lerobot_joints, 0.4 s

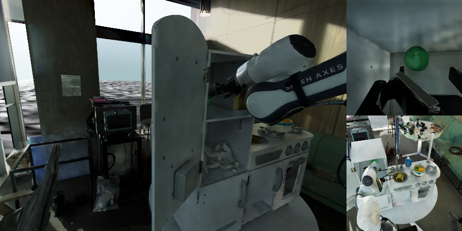R joints -24 -30 26 -143 -2 180 15, 591 29 673, 90 -11 -42, 12 99 1, 75. Camera 60 506 743, 86 -45 -22, -46 -89 3
{"j1.pos": -24.3, "j2.pos": -30.0, "j3.pos": 25.9, "j4.pos": -143.1, "j5.pos": -2.2, "j6.pos": 179.9, "j7.pos": 15.3, "grip.pos": 84}

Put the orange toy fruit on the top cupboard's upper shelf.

{"j1.pos": -1.2, "j2.pos": -56.7, "j3.pos": 2.8, "j4.pos": -161.2, "j5.pos": 0.1, "j6.pos": 166.7, "j7.pos": 0.9, "grip.pos": 84}
